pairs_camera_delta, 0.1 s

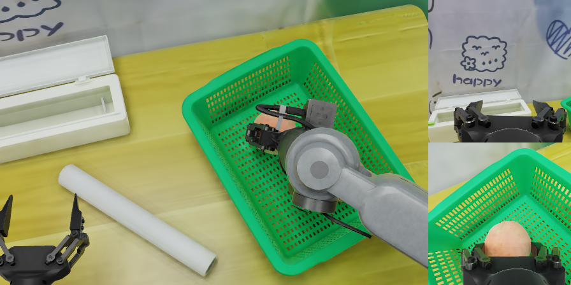R 104 -17 1116, -13 -15 98, 97 16 16, 75. L -236 78 884, -3 -81 59, 100 -2 2, 89. Camera 1091, 0 -37 -93

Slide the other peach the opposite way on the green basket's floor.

R: position x=-27 y=-11 z=+3 rotation rx=-0.9 ry=-1.8 rz=+0.8 grip=-5 | L: position x=+1 y=+0 z=+0 rotation rx=+0.0 ry=-0.1 rz=+0.2
